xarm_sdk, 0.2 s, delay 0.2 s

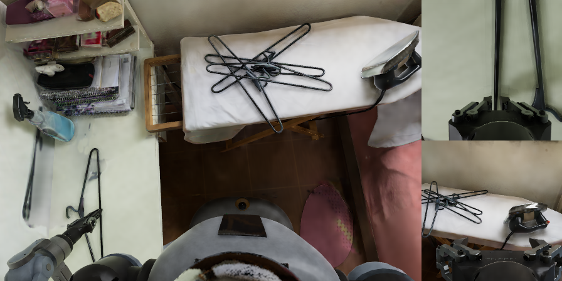R 301 -467 238, 77 28 -58, 35 -94 1, 103. L 101 514 -63, 52 -10 -85, -17 96 -22, 14. Camera 143 0 869, 23 11 -97, 3 -99 -11
right.set_servo_cartesian([301.0, -466.9, 237.7, 179.4, -54.8, 20.7])
right.set_gripper_position(850)
left.set_servo_cartesian([101.4, 514.4, -63.2, -165.5, 29.1, -163.1])
left.set_gripper_position(119)

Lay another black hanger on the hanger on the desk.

left.set_servo_cartesian([94.4, 517.4, -47.3, -166.0, 28.6, -163.1])
left.set_gripper_position(168)
